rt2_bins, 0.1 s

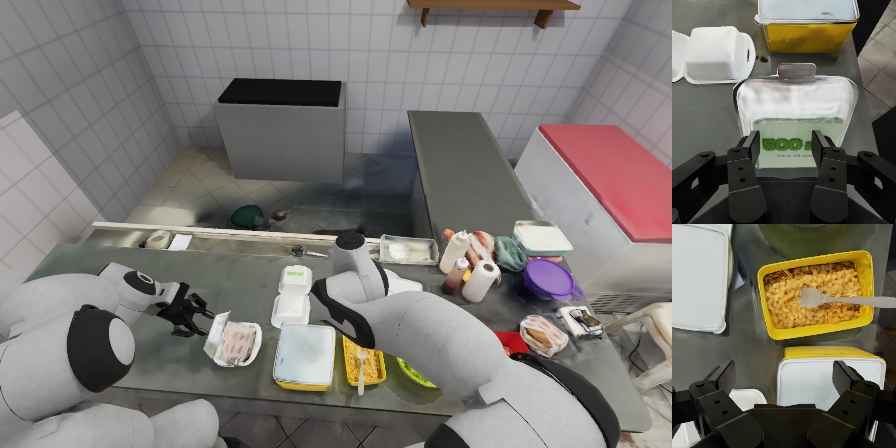R 383 -73 215, -4 0 -100, -100 -1 4, 85. L 343 379 155, -1 -61 -79, -100 1 1, 46. Camera -60 -70 1072, 69 5 -72, 7 -100 0

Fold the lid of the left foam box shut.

0 128 116 128 128 128 128 1 128 122 127 137 127 128 116
